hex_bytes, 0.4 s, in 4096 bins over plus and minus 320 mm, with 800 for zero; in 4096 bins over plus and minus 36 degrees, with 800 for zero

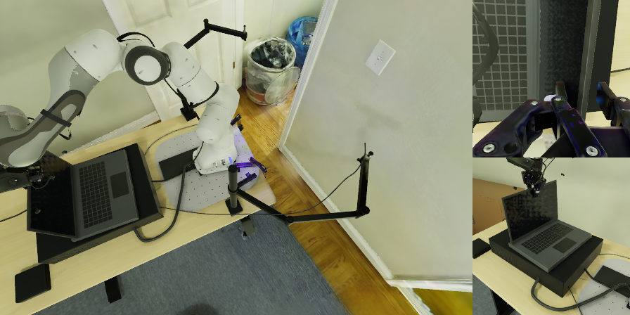R -712 797 286, -12 99 -5, -92 -13 -37, 35. Camera 1018, 0 90 44, 100 0 0

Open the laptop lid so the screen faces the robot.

80082880F82C7FA7FE98A
